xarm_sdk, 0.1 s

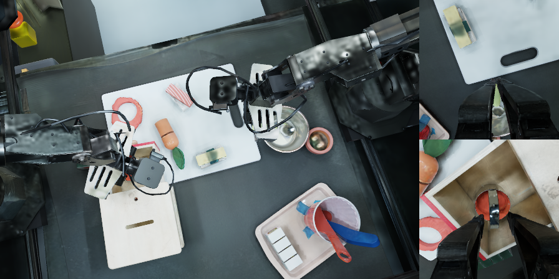R 20 -158 90, 7 8 -99, 82 -57 1, 29. L -7 128 129, -4 -26 -96, -97 25 -3, 0. Camera 156 -8 769, -21 7 -97, 26 96 1
right.set_servo_cartesian([20.3, -158.4, 90.4, 179.5, -5.9, 55.0])
right.set_gripper_position(395)
left.set_servo_cartesian([-6.8, 128.4, 128.8, -178.1, -15.3, -105.2])
left.set_gripper_position(0)

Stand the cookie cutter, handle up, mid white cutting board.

right.set_servo_cartesian([20.2, -158.4, 90.4, 179.5, -5.9, 55.0])
right.set_gripper_position(401)
left.set_servo_cartesian([-4.4, 137.1, 127.3, -178.4, -15.8, -103.8])
left.set_gripper_position(554)
